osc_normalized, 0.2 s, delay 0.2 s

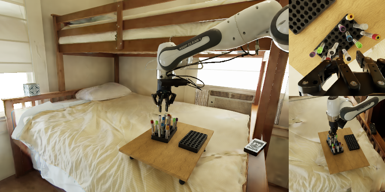R 697 -50 362, -1 -1 -100, 47 88 -2, 34. Camera 194 599 617, 69 -69 -22, -70 -71 3

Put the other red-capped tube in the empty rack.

[-0.005, 0.059, -0.019, 0.000, 0.000, 0.000, 0.22]
